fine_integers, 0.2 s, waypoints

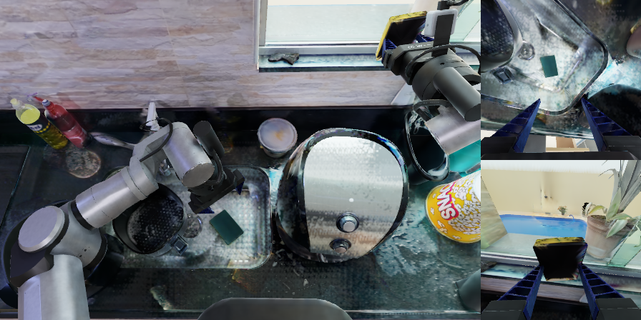R 685 -347 540, 97 8 -22, 9 -99 7, 66. L 408 59 247, 3 -19 -98, 55 -82 17, 85. Camera 139 -2 1027, 45 2 -89, 0 -100 -3
68547,-34667,54039,-24398,-1763,-19608,6565,40805,5944,24668,28305,8433,-419,8498

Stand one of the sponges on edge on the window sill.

70942,-36869,52622,-24953,-117,-19154,2518,40243,6892,18585,29170,9165,375,8320
